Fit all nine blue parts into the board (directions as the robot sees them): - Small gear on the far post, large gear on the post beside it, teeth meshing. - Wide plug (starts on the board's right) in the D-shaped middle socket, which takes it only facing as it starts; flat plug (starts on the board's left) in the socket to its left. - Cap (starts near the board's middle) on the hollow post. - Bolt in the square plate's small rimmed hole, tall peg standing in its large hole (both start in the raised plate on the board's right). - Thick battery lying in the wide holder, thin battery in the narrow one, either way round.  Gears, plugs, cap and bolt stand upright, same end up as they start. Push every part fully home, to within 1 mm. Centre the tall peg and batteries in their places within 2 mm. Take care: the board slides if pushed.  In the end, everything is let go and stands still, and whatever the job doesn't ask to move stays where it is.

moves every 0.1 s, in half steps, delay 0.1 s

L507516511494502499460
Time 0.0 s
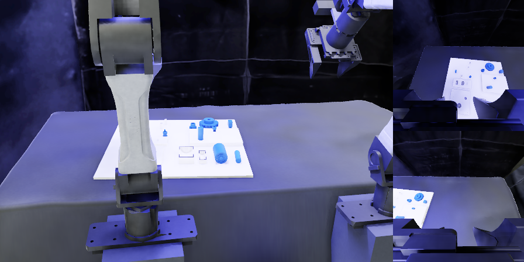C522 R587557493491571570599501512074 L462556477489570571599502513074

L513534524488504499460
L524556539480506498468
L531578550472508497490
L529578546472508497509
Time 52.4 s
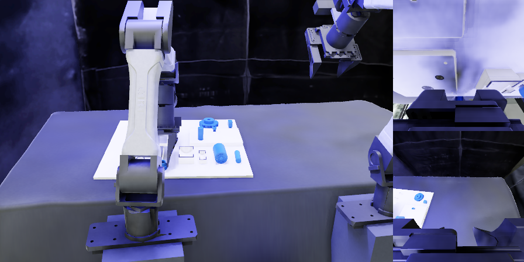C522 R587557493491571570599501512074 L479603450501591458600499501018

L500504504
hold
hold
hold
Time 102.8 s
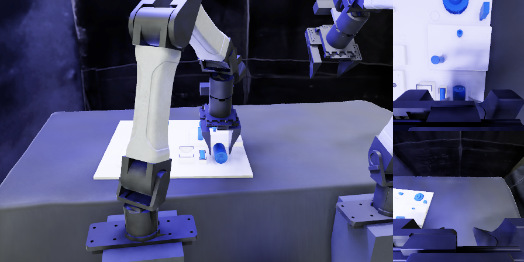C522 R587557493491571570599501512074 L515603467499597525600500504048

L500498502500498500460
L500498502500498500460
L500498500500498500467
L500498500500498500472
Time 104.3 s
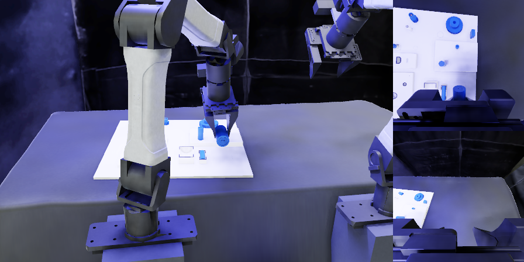C522 R587557493491571570599501512074 L515591470505593536600493505029

L424486494473508505490
L435492489471510505490
L444502478469512505490
L455504471469514505490
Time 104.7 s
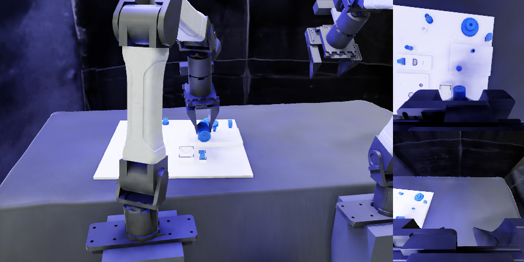C522 R587557493491571570599501512074 L503590472502596528600495508029

L461502473473514503490
L466498480478512502490
L472494483482510500490
L483492486488508499490
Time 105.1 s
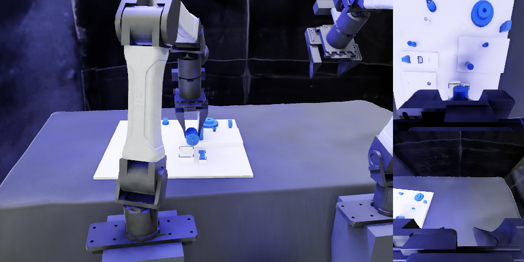C522 R587557493491571570599501512074 L496592470501599516600498505029

L491496487490508499490
L497500488492508499490
L497506490492506499490
L495508491492504499490
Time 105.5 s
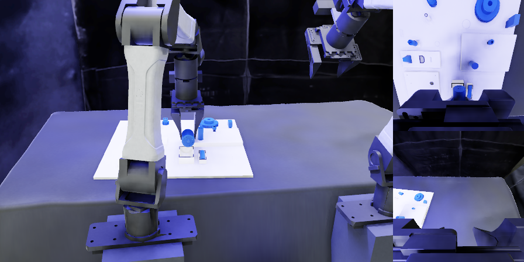C522 R587557493491571570599501512074 L494593470500599513600499503029

L495510491494504499490
L497506492494504497490
L499504492
L501502492
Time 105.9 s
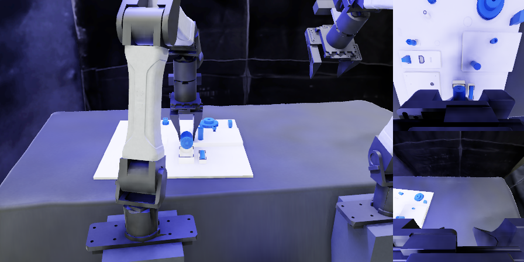C522 R587557493491571570599501512074 L493594470500599511600500502029

L501502492
L503502492
L503502492
L501502492
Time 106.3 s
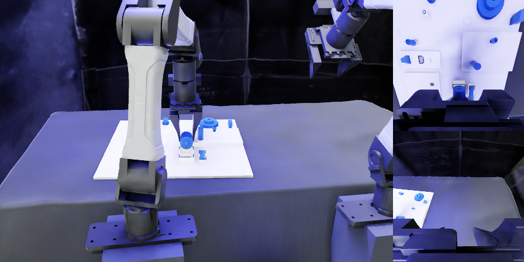C522 R587557493491571570599501512074 L493594470501599511600499502029

L501502492
L499500494
L499500494
L499502494
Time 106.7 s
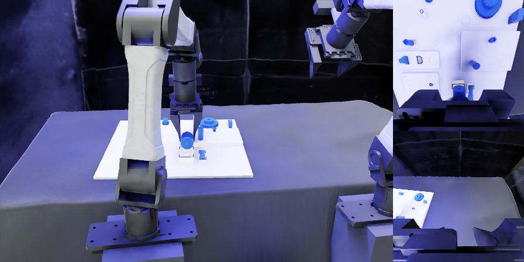C522 R587557493491571570599501512074 L493594470502599510600498501029

L499500494
L499500494
L499502494
L498502496
hold
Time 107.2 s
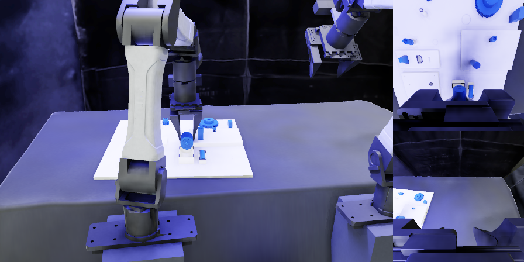C522 R587557493491571570599501512074 L493594469502600510600498501029

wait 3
L498504500498498502490
L498510500
L498516498496498502490
L498518498494498503490
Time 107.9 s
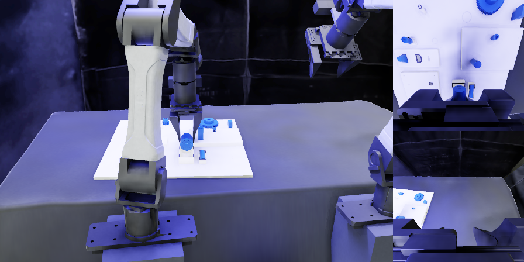C522 R587557493491571570599501512074 L493595468501600508600499501029

L498520500494498503490
L498520500494498503490
L499510508500498502490
L500504516
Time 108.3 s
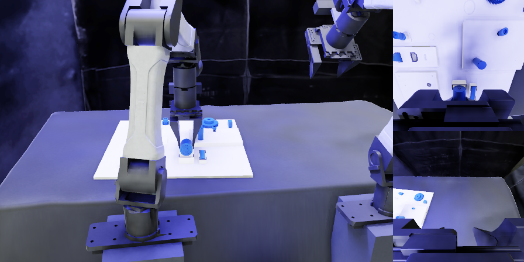C522 R587557493491571570599501512074 L493599467500600504600500501029

L500498522506498501490
L501498528510498501490
L501498528510498501490
L501498528510498501490
L501502526516498500490
L501506526524498501490
L501510524532498500490
L502512522536498500490
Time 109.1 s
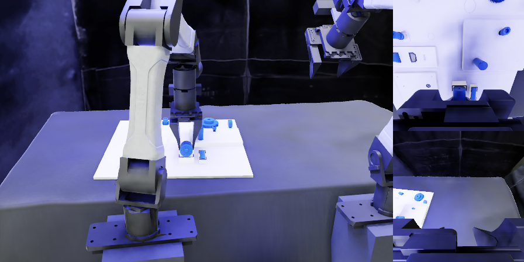C522 R587557493491571570599501512074 L493600467501600506600499501029

L502512520536498502490
L500514518534498504490
L500512518528498505490
L500512518519498506490
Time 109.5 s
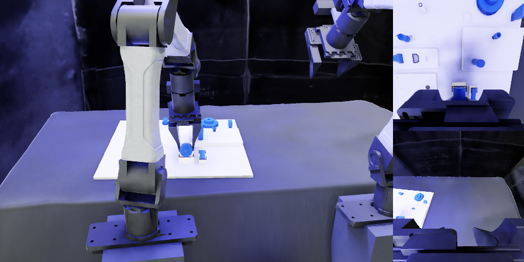C522 R587557493491571570599501512074 L493600468504598520600496501029

L498512516511498507490
L500512516509498507490
L500510514509498507490
L500510514509498507490
L500510514509498507490
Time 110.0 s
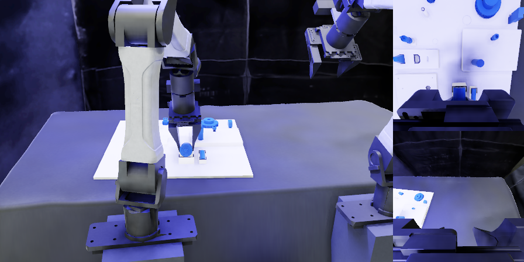C522 R587557493491571570599501512074 L493600468503597523600497501029

L500510514509498505490
L498512514509496505490
L500512514508496505490
L500510514508496505490
L500510514508496505490
L500510514508496505490
L500500518511496505490
L502488520516496504490
L502476522520496502490
L503464525526496501490
L503452527528496499490
L505442529530496499490
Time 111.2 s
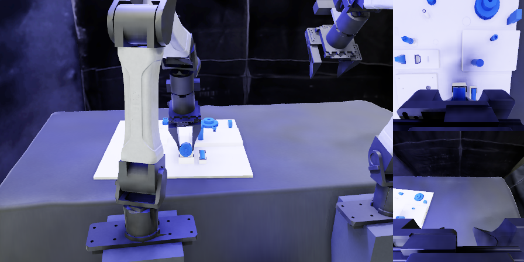C522 R587557493491571570599501512074 L493600468503597525600496501029

L504440533530496499490
L505444531528496499490
L503456527520496500490
L503466525512496501490
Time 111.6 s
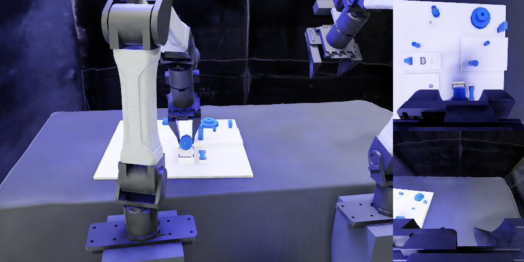C522 R587557493491571570599501512074 L493595469505595531600495500029

L504470523506496503490
L504470521502498502490
L502474520498498504490
L502482514494498503490
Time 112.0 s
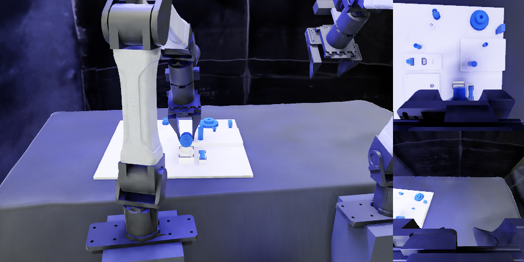C522 R587557493491571570599501512074 L493594469504595530600495500029

L501486508490498503490
L501484508490498503490
L501482508492498503490
L503482508492500503490
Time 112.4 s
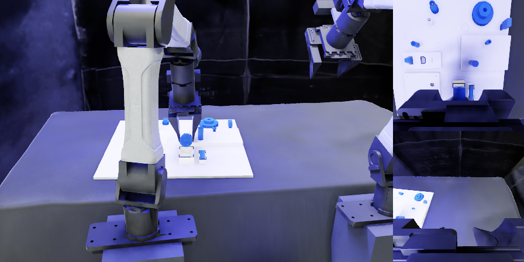C522 R587557493491571570599501512074 L493594469503597523600497501029

L503484508490500501490
L503484508490500501490
L503484508490500501490
L503484506490500499490
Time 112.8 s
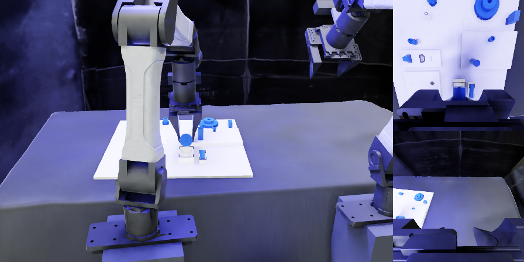C522 R587557493491571570599501512074 L493594468501599515600499501029

L503490508492500499490
L503494510494500499490
L503498512
L504500515
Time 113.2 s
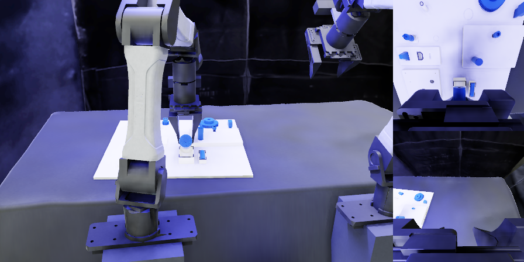C522 R587557493491571570599501512074 L493595467500600507600500501029

L506494519506500497490
L506492519506500497490
L506492519506500497490
L504492519506500497490
L504492519508500497490
L504492519508500499490
L504492519506500499490
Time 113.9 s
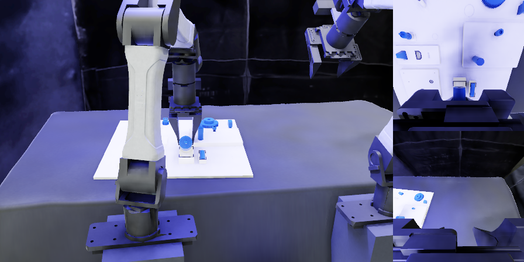C522 R587557493491571570599501512074 L493596467500600506600500502029

L504492519508500499490
L504492519506500499490
L503496512
L503498510
L501500506
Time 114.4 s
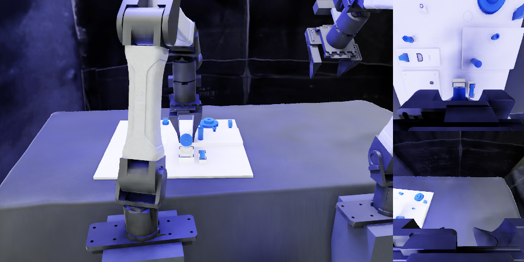C522 R587557493491571570599501512074 L493594468501600508600499502029

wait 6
L499504506502500500490
L499508510
L499512510
L497512506
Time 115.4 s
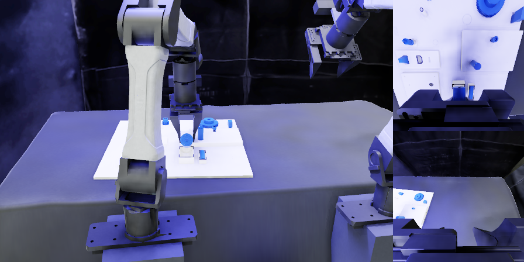C522 R587557493491571570599501512074 L493595470501600509600499501029

L498512502498500500490
L496512498
L496512502
L497510508500498500490
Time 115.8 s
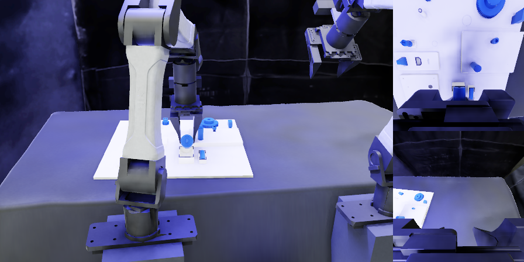C522 R587557493491571570599501512074 L493596470501600510600498501029

L496510514
L498508520506498501490
L498504522508500501490
L498504522508500501490
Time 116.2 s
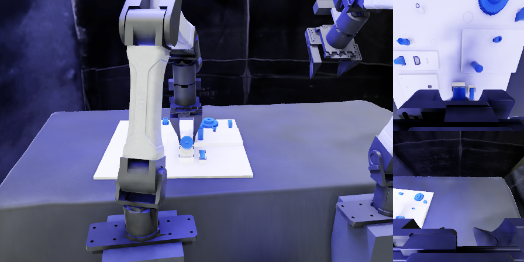C522 R587557493491571570599501512074 L493597470501600507600498502029

L500510522516500502490
L500516522524500503490
L500522522532500504490
L501522526538502502490
L502512534544502503490
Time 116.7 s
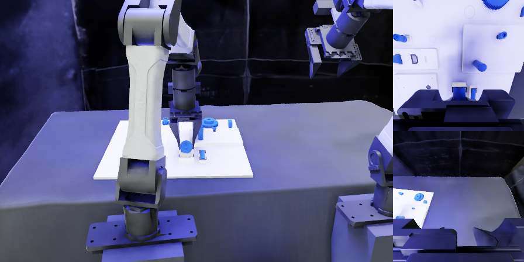C522 R587557493491571570599501512074 L493600468502600509600498502029

L504514537546502505490
L504512537538500506490
L504510537530500505490
L504510537524498505490
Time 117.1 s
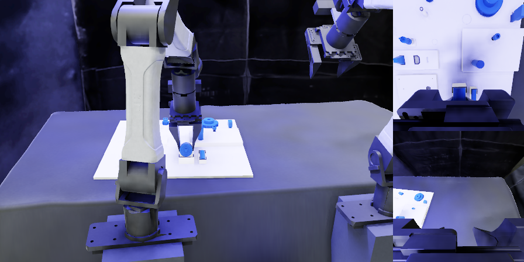C522 R587557493491571570599501512074 L493601468501598521600499500029

L504510537522498502490
L504510537522498502490
L504510537522498502490
L504510537522498502490
L504510537522498502490
L504510537522498502490
L504508537522498502490
L504510537522498502490
L504508537522498502490
L504508537522498502490
L504496539526498501490
L505484543530498501490
L505468545536498500490
L507454547540498498490
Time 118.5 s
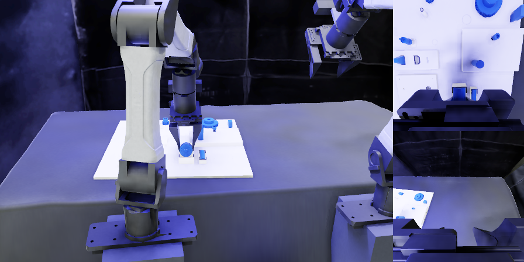C522 R587557493491571570599501512074 L493601468501598521600499500029

L507440549545498497490
L506432551545498497490
L505436547543498497490
L503444543538496498490
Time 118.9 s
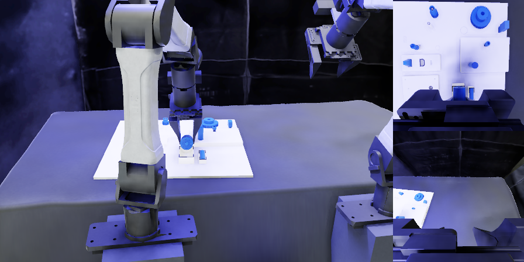C522 R587557493491571570599501512074 L494595471503595532600497500029

L499466512522496500490
L494488483508496505490
L493498475501496506490
L492506465497496508490
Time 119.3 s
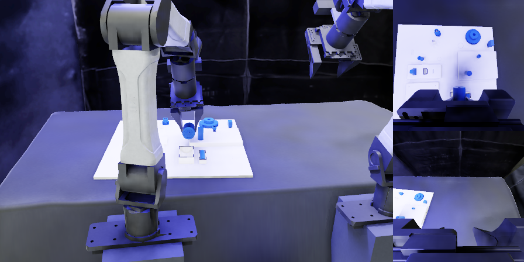C522 R587557493491571570599501512074 L495590476506591542600494499029

L490508461497496508490
L489510458495496508490
L488506462497494508490
L490508467497494506490
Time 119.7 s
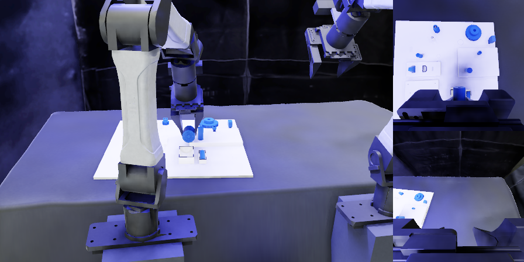C522 R587557493491571570599501512074 L495592474505591540600495498029

L490512467497494506490
L489510471497494506490
L491510475499494506490
L492510481502494504490
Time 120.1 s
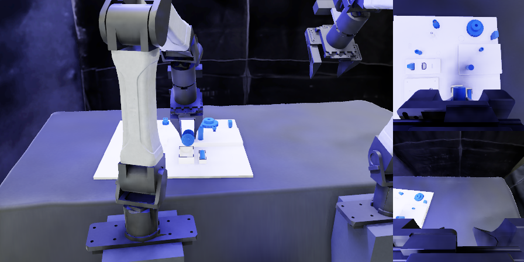C522 R587557493491571570599501512074 L494594472504592538600496499029

L492510481502494504490
L494506483502494504490
L494502485502494504490
L494500485504494504490
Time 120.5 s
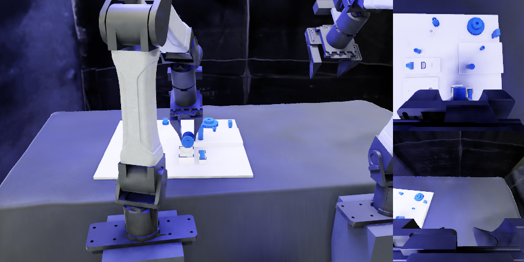C522 R587557493491571570599501512074 L494595471504592538600496499029

L494500485502494504490
L494500485502494504490
L493500487502496504490
L495498491
L496498496
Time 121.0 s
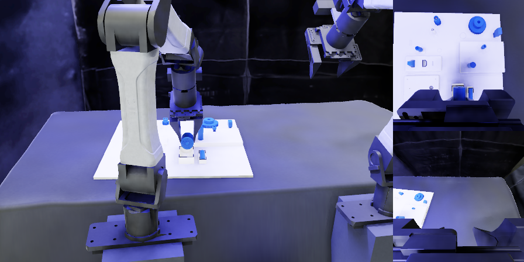C522 R587557493491571570599501512074 L494595470503592538600497500029

hold
hold
hold
hold
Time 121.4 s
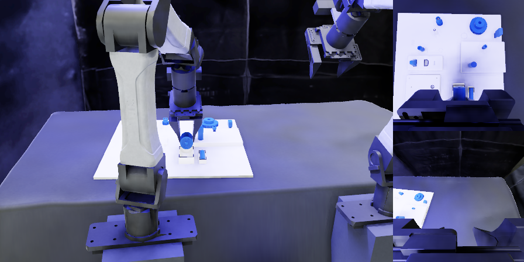C522 R587557493491571570599501512074 L493595469501592539600498501029

L498504502500498500490
L496508504
L496510504498498500490
L496514504
L496516504496498502490
L496520502494498501490
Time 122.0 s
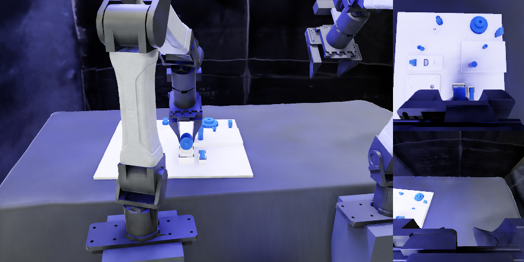C522 R587557493491571570599501512074 L493595469501592539600498501029

L495518508
L496516514496498502490
L496514518498498500490
L497510524502498500490
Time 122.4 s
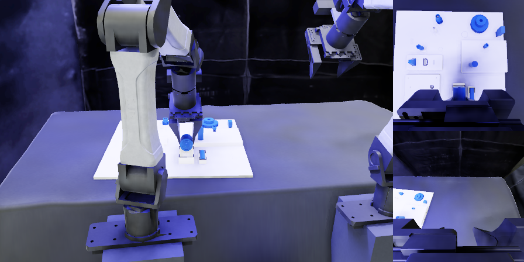C522 R587557493491571570599501512074 L493596469501592539600498501029

L497508524
L498510520
L498516518506500501490
L498524516514500504490
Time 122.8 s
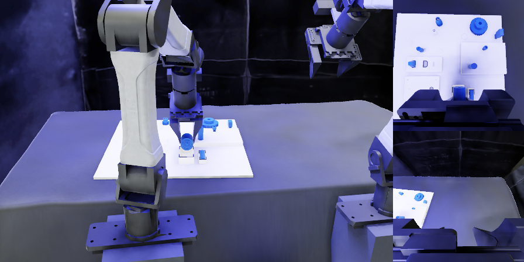C522 R587557493491571570599501512074 L493596471501591541600498501029

L499530512518500504490
L497526510520500504490
L497526506514500504490
L498530504512500503490
